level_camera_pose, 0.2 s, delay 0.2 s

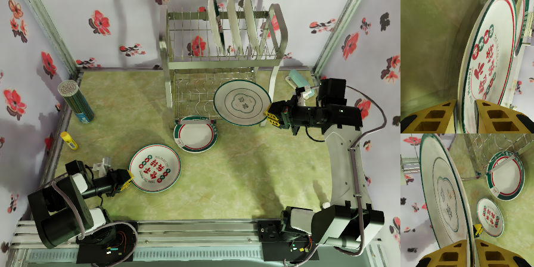R 206 652 457, -76 49 43, 42 87 -25, 5. L -251 922 356, 72 52 46, 46 -85 26, 16. Camera 951, 1 86 51, 100 -1 0
R551663364424549543542587475005 L437731339572552546546415526016

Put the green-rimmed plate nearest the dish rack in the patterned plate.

R551663364424549543542587475000 L432728335569564534560423524030
